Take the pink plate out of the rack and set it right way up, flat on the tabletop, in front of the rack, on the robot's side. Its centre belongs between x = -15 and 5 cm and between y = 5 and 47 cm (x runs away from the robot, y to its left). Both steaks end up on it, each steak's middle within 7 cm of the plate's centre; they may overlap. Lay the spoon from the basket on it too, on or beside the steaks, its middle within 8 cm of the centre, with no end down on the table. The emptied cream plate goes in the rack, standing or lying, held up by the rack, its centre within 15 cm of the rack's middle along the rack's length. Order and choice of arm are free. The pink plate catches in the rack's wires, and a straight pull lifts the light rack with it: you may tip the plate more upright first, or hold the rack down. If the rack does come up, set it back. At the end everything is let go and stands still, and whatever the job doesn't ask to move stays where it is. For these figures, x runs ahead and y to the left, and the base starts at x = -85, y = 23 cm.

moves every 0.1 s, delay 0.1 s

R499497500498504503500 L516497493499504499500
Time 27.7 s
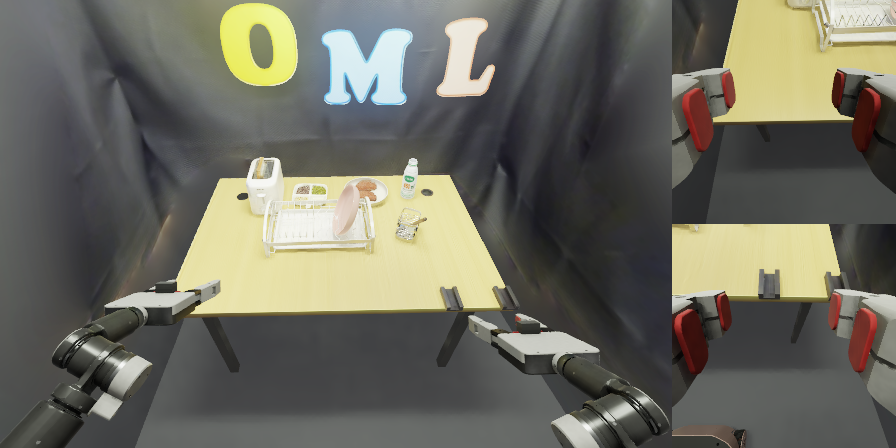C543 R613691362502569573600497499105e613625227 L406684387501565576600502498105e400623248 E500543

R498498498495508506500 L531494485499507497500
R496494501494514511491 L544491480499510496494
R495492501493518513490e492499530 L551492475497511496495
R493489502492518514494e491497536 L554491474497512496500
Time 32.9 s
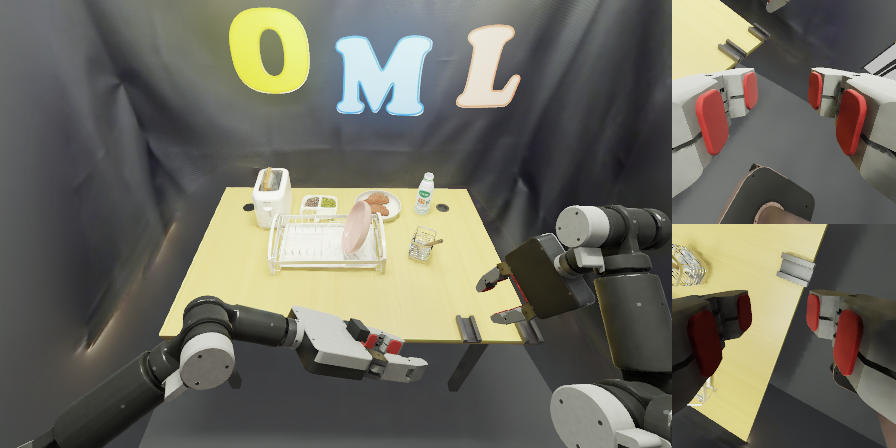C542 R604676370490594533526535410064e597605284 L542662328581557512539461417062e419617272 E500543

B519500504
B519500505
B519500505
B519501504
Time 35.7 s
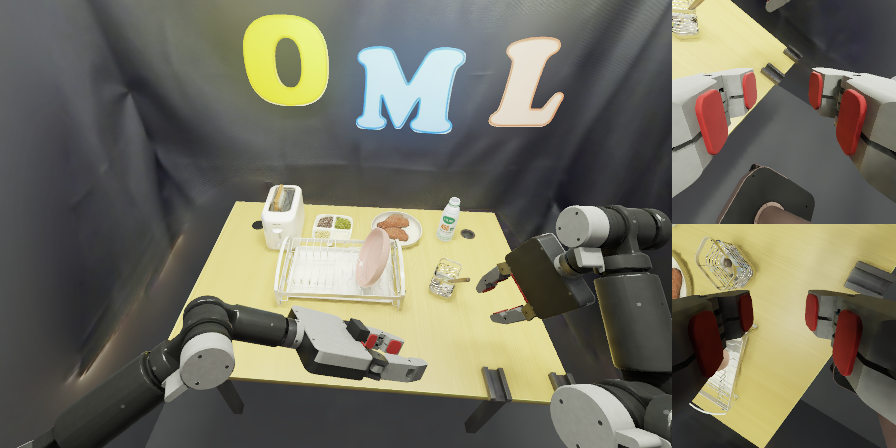C543 R599676368490594533526535410061e592605282 L537662326581557511539461417061e414617270 E500543

B519501504
B519501505
B519501505
B519500505
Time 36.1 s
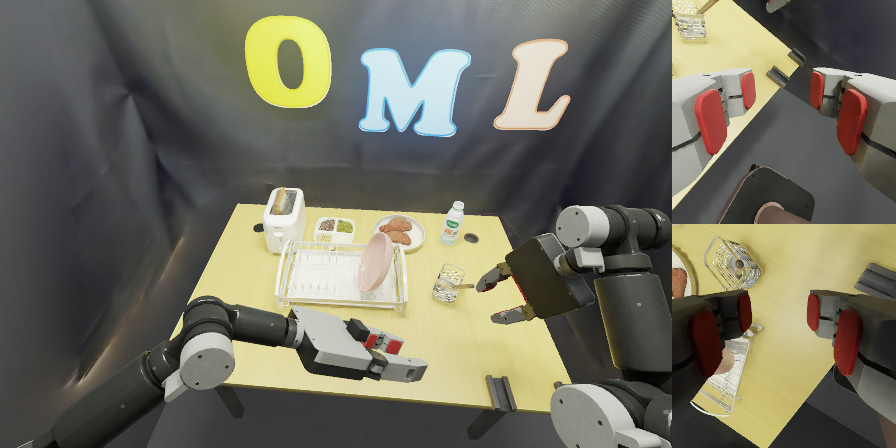C542 R600675369490594533526535410063e593604283 L537661327581557512539461417064e414616271 E500543

B519500504
B519500504
B519500504
B520501504
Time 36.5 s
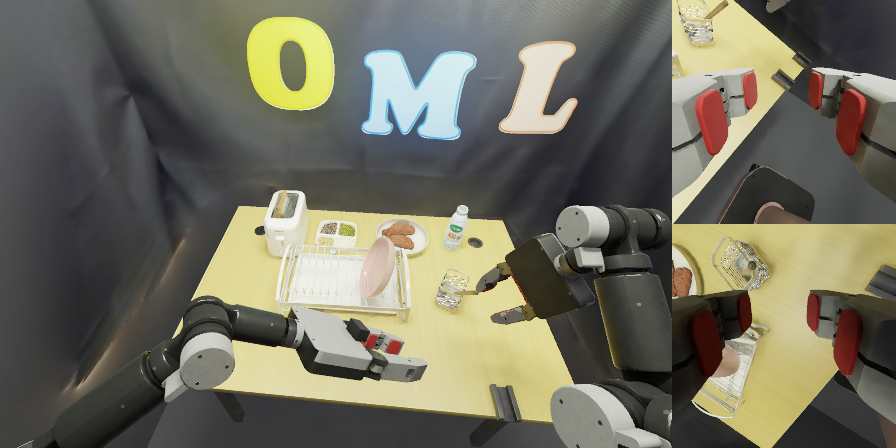C542 R597676372490594533526535410064e590605286 L534662330581557512539461417062e411617274 E500543

B520501505
B520501505
B519500505
B519500505
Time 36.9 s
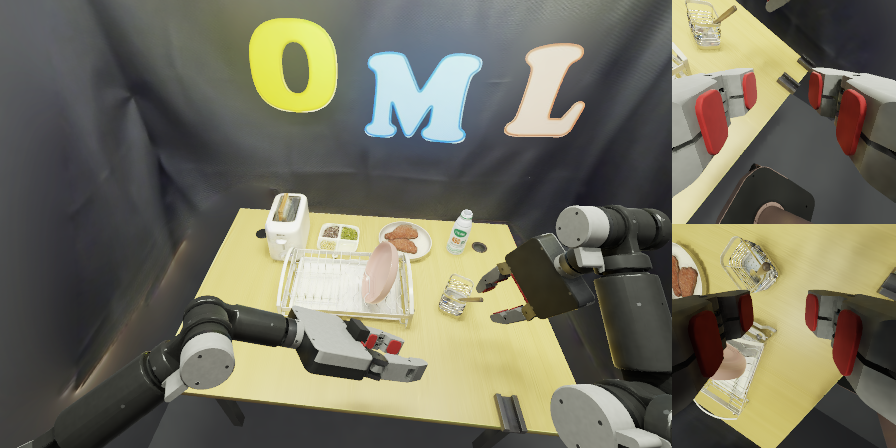C542 R602677369490594533528535410061e596606282 L541663326581557513540461417061e418617268 E500543

B519500504
B519501504
B519501504
B519501504
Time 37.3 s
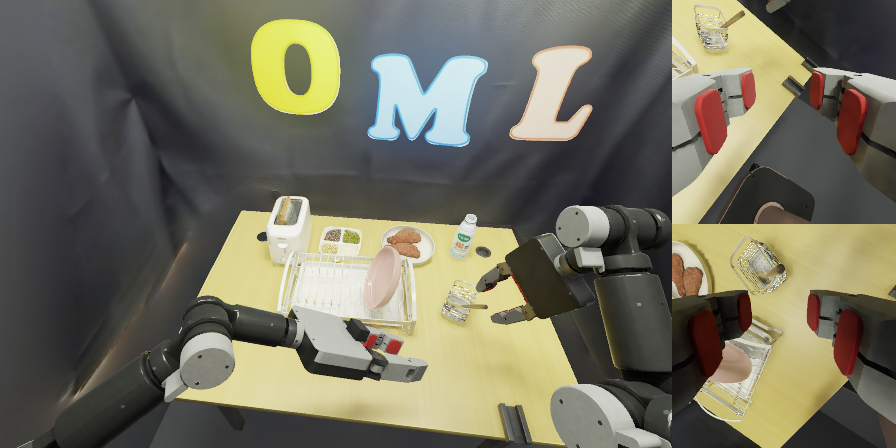C542 R596676368490594533527535410063e589605282 L534662326581557512540461417064e411617269 E500543

B519500504
B519500504
B519500505
B519500505
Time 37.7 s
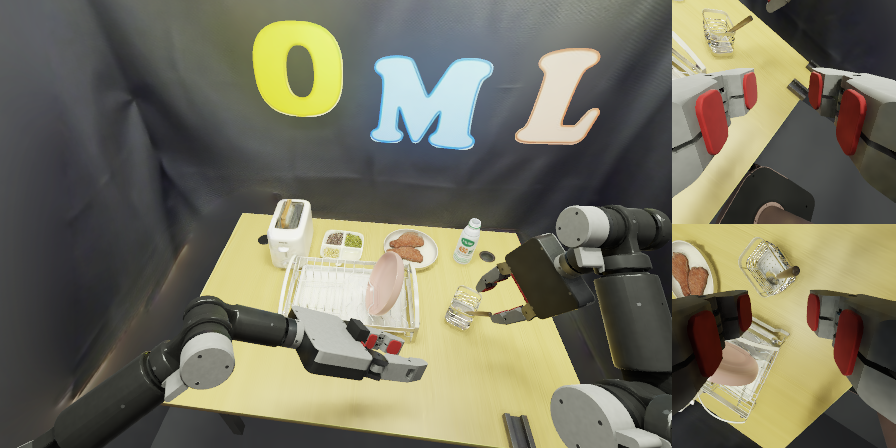C543 R602674365490594533526535410064e595603279 L540660323581557511539461416062e416615268 E500543

B519501505
B519501504
B519501504
B519500504
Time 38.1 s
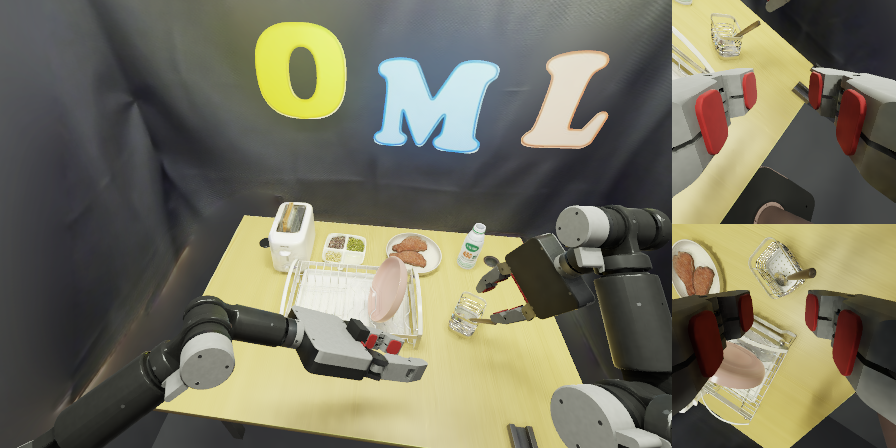C543 R598677367491594534525535410062e589606281 L535663326581557510538461416061e411618272 E500543

B519500505
B519500505
B519501504
B519501504
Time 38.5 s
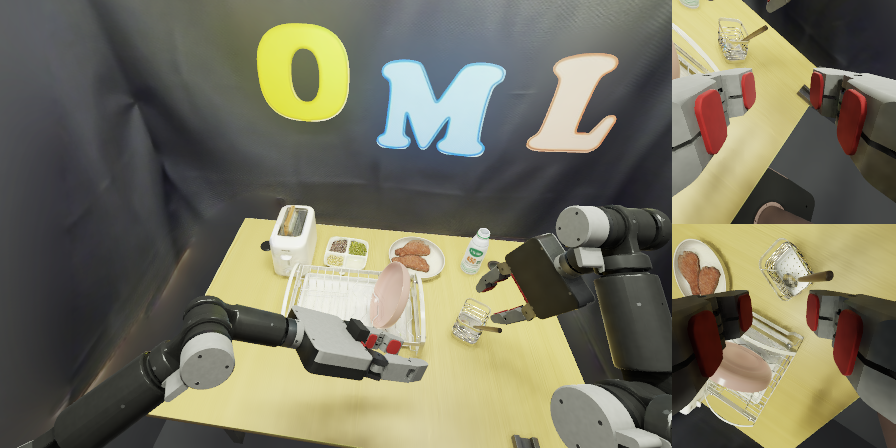C543 R599675367490594533526535410063e592604281 L536661325581557512539461417064e413616269 E500543

B519501504
B519500505
B519500505
B519500505
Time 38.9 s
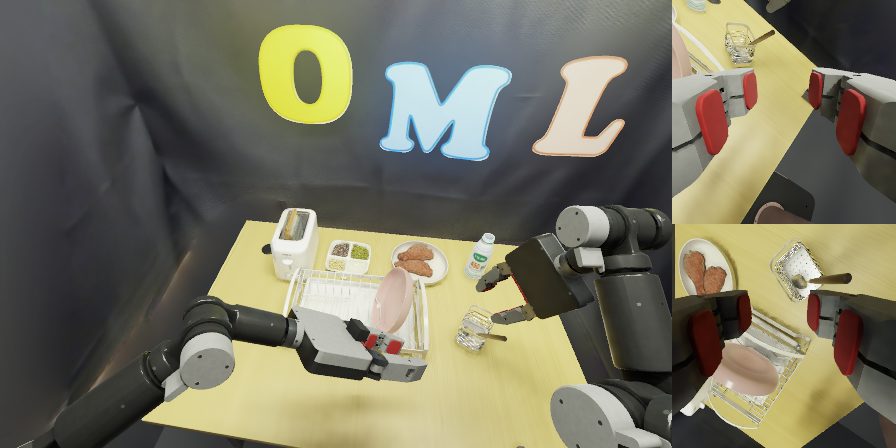C542 R599675365490594533526535410065e592604279 L537661323581557511539461416062e413616268 E500543

B519500504
B519500504
B520501504
B520501504
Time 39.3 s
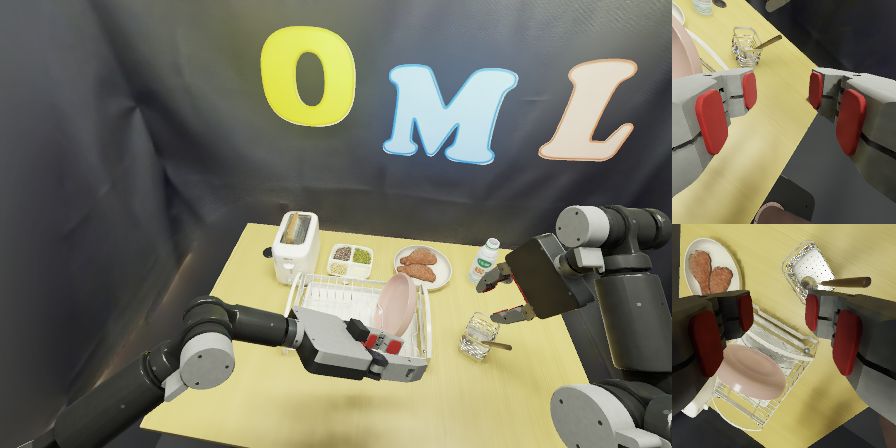C543 R598676365490594533526535410062e591605279 L536662324581557511539461416061e412617268 E500543

B520501505
B519500505
B519500505
B519500505
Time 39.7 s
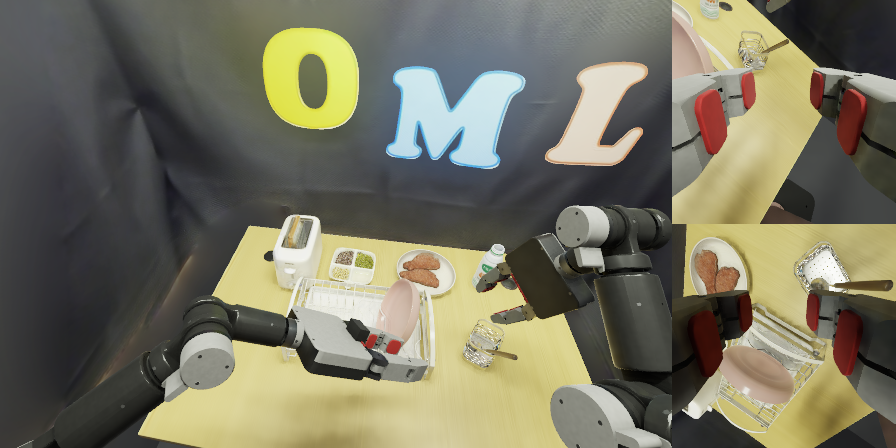C542 R599674369491594533526535410062e591603283 L537660327581557511539461416064e413615272 E500543

B519500504
B519501504
B519501504
B519501504
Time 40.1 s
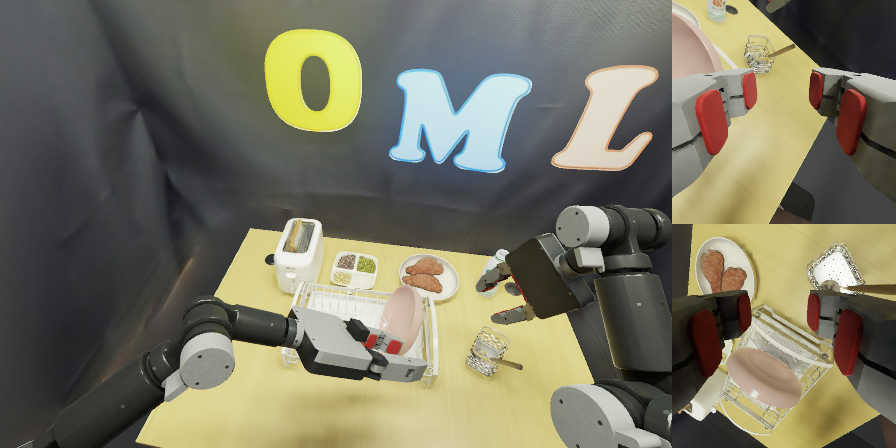C543 R598675363490594533526535410065e591604277 L536661321581557512539461417063e413616265 E500543

B519500505
B519500504
B519500504
B519500504
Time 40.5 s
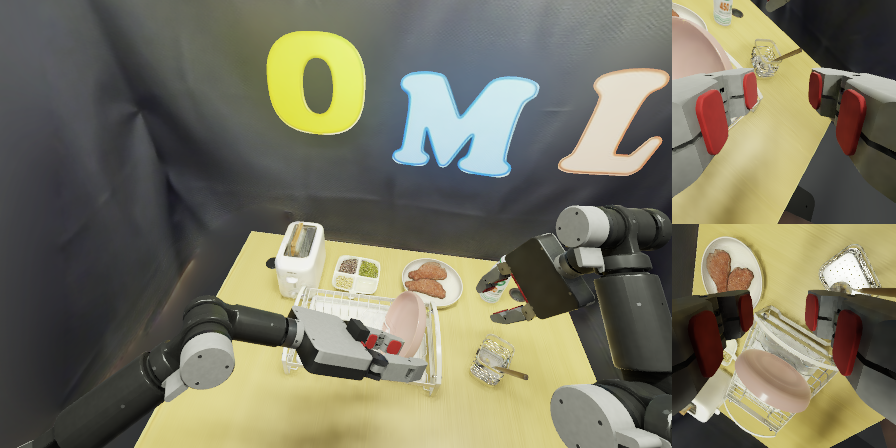C542 R600672363490594533526535410062e593601277 L538658322581557511539461416061e414613266 E500543

B519500505
B519501505
B519501505
B519501504
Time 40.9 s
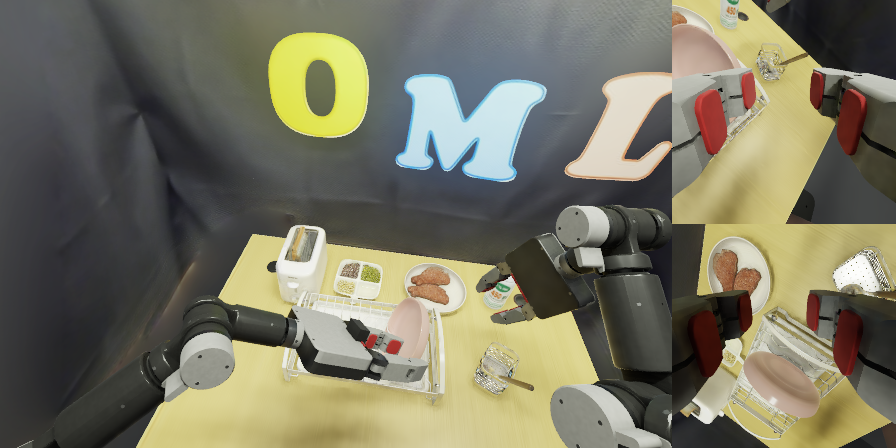C543 R599677365490594533526535410062e592606279 L537663323581557511539461417063e413617267 E500543

B519500504
B520500504
B520500504
B520500504
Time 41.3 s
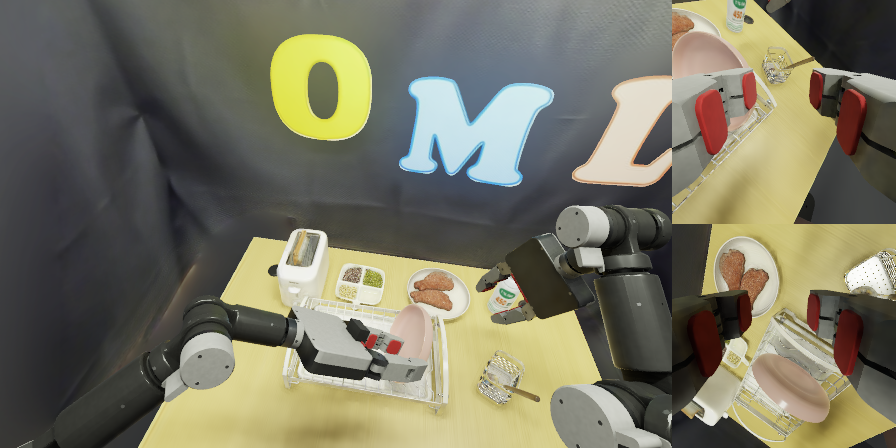C543 R600676365490594533526535410064e593605279 L538662324581557511539461416063e414617268 E500543

B519500505
B519500505
B519501505
B514501503
